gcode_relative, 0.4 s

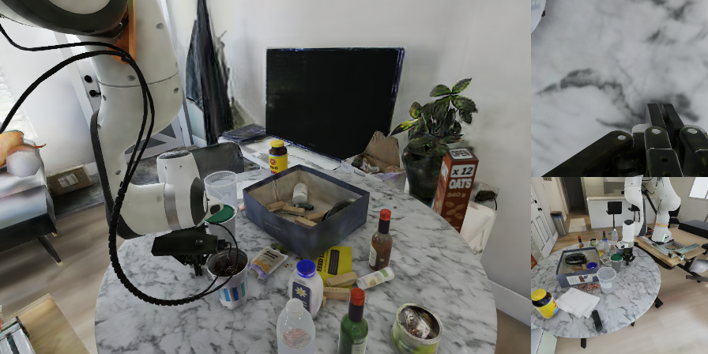R 425 110 15, 0 3 -100, -63 78 3, 6. Camera 136 -418 574, 66 59 -46, 64 -77 -7

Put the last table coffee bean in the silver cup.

G91 G1 X0.2 Y-0.3 Z78.6 A0.0 B-0.1 C0.0 S0.0
